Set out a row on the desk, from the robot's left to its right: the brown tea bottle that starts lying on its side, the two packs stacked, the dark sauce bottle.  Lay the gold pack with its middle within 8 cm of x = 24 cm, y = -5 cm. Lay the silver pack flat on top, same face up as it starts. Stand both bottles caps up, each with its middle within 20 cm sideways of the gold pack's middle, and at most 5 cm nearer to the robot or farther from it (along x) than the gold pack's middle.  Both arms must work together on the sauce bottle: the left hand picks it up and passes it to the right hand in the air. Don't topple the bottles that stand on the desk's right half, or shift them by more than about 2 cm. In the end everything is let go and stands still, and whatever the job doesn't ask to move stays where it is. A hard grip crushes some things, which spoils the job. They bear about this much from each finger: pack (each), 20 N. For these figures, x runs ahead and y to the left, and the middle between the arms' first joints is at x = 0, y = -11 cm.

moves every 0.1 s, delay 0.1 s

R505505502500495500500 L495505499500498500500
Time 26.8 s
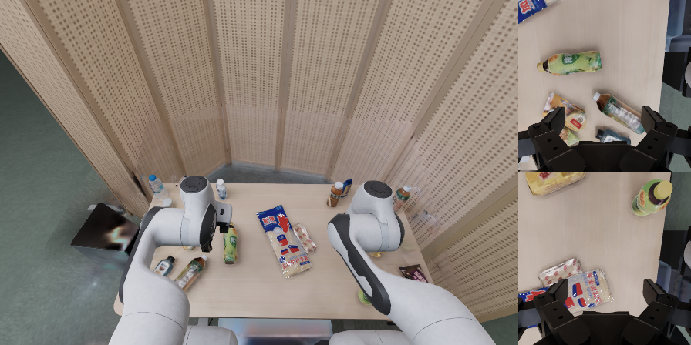C549 R579713346502600501502501400085e578629227 L457710350499600503497503400085e454630229

R510510505501491500500 L490509499500496501500
R522523511501482499500 L477521497499491501500
R530532514501474499500 L470529496498487502500
R535538517502470499500 L462537495498485502500
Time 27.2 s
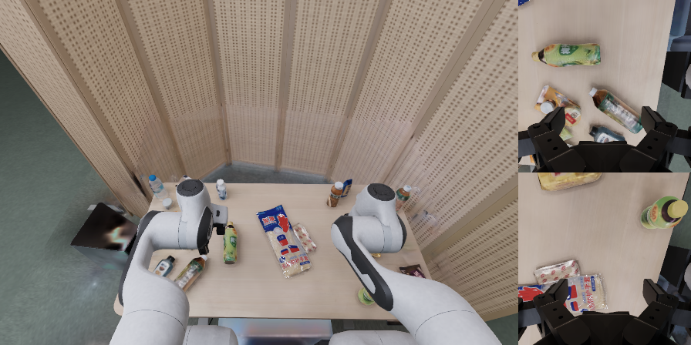C549 R585719349503600502523502403085e580628230 L451716349497600502507502400085e455629230

R536537517502469499500 L461538496499484502500
R534536517502469499500 L460538495499484502500
R534536517502470499500 L460539495498484503500
R536536518502470499500 L461539496498484503500
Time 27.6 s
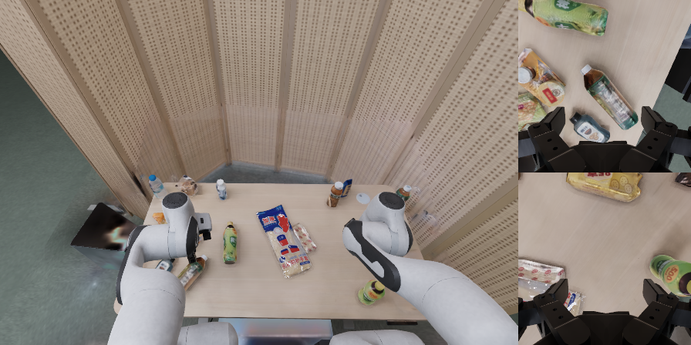C549 R600734355503600506564503423085e585624243 L434732347495600498530500405085e458626238

R536536517502469499500 L460539497498484503500
R535536518502469499500 L459538496499484502500
R535537518502469499500 L459538495499484502500
R534537518502469499500 L460538495499484503500
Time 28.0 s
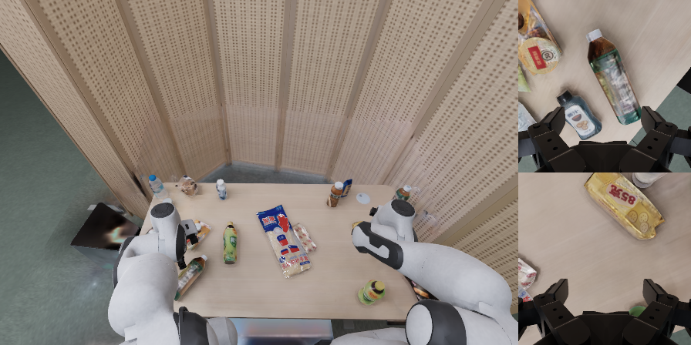C549 R615749361501600510592503461085e589622261 L417748345492600494553499415085e456622254

R531533517502473500500 L460538495498484503500
R521522512501482500500 L476522499498491502500
R519519511501483500500 L475522499499491501500
R516515509501485500500 L486510500500493501500
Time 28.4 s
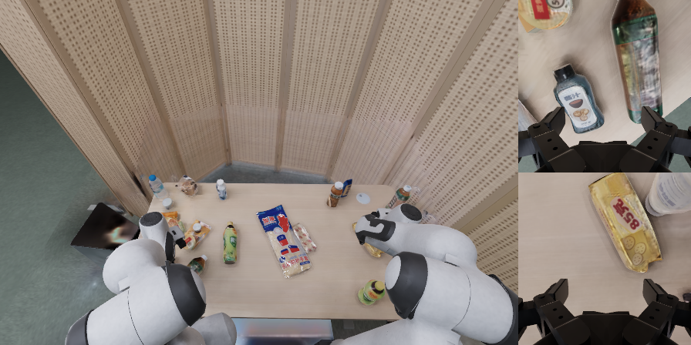C549 R626761367498599511600502495085e588624282 L404761343491599490568499427085e449621272

R522521510502483500500 L474525496499490502500
R517518508501485499500 L484516499499493501500
R522524511502481499500 L477521498498492501500
R528529514502475499500 L473524497499488502500
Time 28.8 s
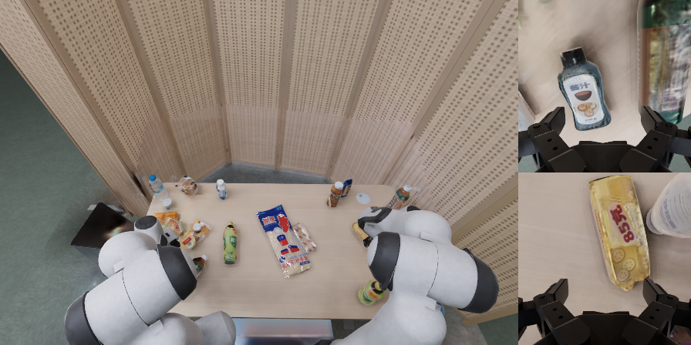C549 R633768370497599512598501519085e586628295 L396769342491599488577499436085e443623281

R526527513502480500500 L473524497499490502500
R518519509500487500500 L482519498499495501500
R502503507501493500500 L495504501
R499500503 L499499501
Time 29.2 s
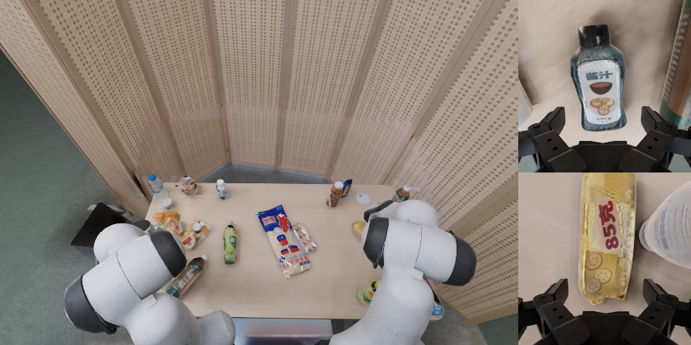C549 R642777374495599512590499544085e588634307 L388777341491599486583500445085e436626290

hold
hold
hold
hold
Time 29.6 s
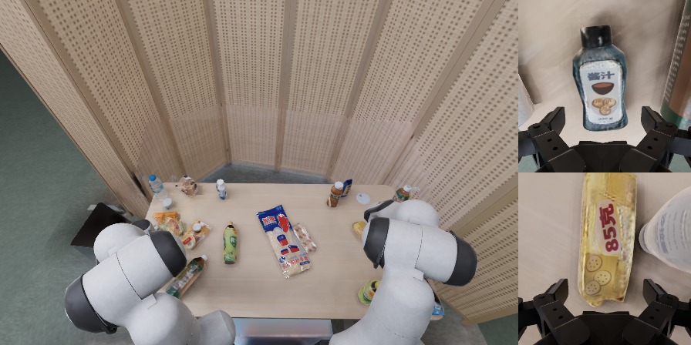C549 R642777374494599512590500544085e588635308 L388777341491599485584500445085e436626290

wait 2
R499506499500504500500 L499505499500495500500
R498511498500507500500 L498511498500490500500
R499519498500505500500 L498520499500493500500
R500522500 L499524502
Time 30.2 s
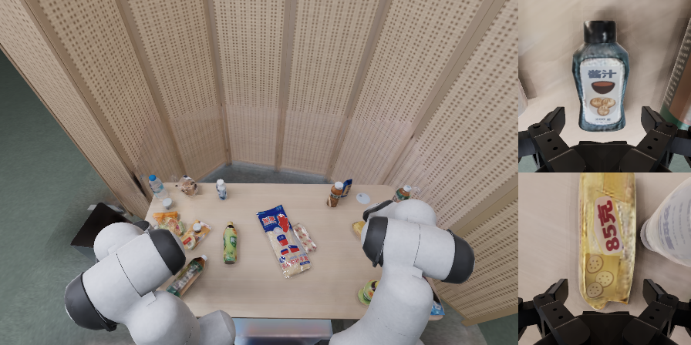C549 R641780373495599513592500539085e589636309 L387779340492598484588500452085e435627292

R502518501 L500520502
R502513502 L499514502
R499504502 L497505502
L498502501
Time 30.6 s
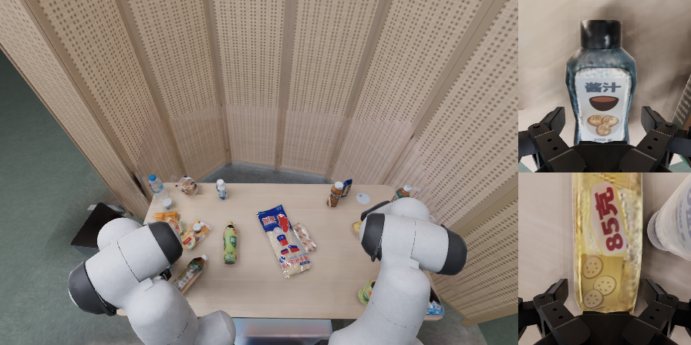C549 R641787373494599513592500538085e590639314 L388786340492598484588500453085e432631298

hold
hold
hold
R500499500500500500483 L500500500500500500460
R500499500500500500483 L500500500500500500460
